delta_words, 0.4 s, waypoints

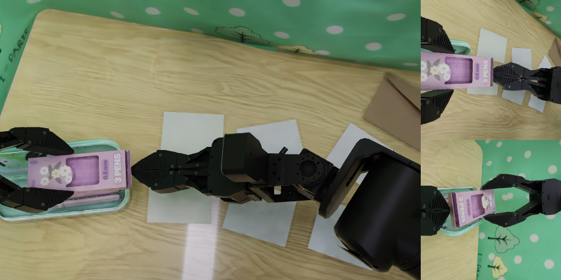R -100 650 152, -91 40 8, 9 1 100, 0. L -211 629 145, 63 77 6, 9 0 -100, 56. Camera 766, 0 96 30, 100 0 0

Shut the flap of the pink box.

R left 9 up 6 tipleft 1 L right 0 tipaway 0 close 41
